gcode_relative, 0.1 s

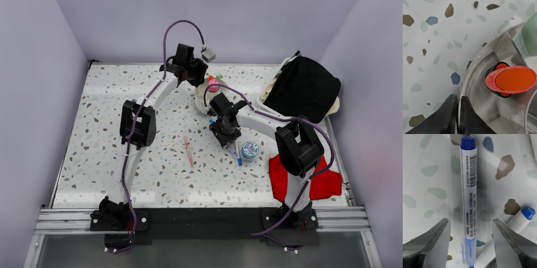R 301 -91 25, 17 10 -98, 55 -83 1, 37. L 574 6 95, 51 -61 -61, -77 -64 0, 4. Camera -149 42 945, 47 -3 -88, -1 -100 3

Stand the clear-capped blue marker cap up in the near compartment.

T1 G91 G1 X-1.3 Y-0.9 Z-3.9 A-0.3 B0.4 C0.0 S36.4
T2 G91 G1 X0.0 Y0.0 Z0.0 A0.0 B0.0 C0.0 S0.0
